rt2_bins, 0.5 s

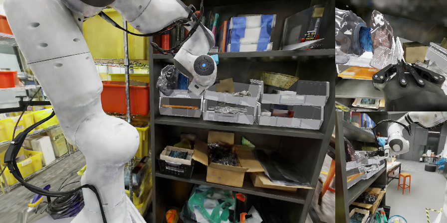R 615 81 216, 83 49 -27, 54 -83 14, 9. Camera -100 -380 289, 65 71 -27, 74 -67 1

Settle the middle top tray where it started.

0 125 128 117 134 120 127 254
